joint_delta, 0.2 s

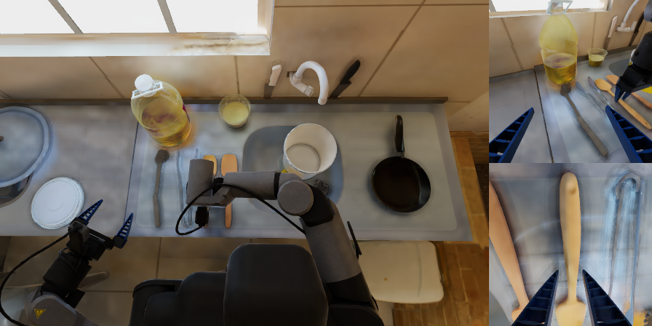R joints -107 -7 88 -70 86 -70 -2, 333 168 14, 9 9 -99, 1 100 9, 36. L joints 26 22 70 -124 -67 -80 -39, 245 412 182, 89 -36 -27, -38 -93 -1, 101. Camera 137 2 999, 30 3 -95, 1 -100 -3

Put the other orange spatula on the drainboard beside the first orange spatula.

R499501501500500500501501
